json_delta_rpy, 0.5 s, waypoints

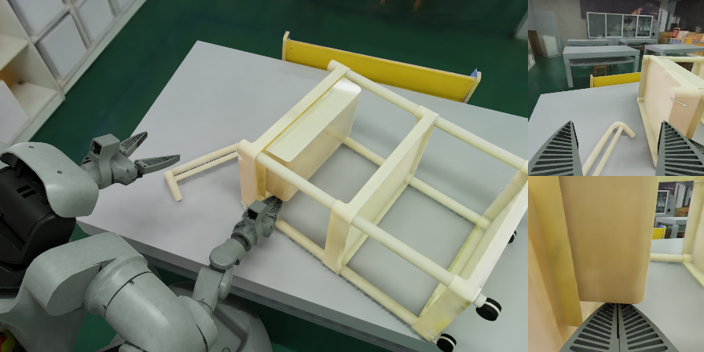R 544 -1 91, 93 14 -32, 15 -99 0, 0. L 336 260 350, 93 1 -37, 2 -100 2, 119. Camera -20 -412 1243, 43 36 -83, 64 -77 0

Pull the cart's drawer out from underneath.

{"right": {"position": {"x": -3.2, "y": 3.8, "z": 80.0}, "rotation": {"roll": 0.8, "pitch": -4.0, "yaw": 0.5}}}
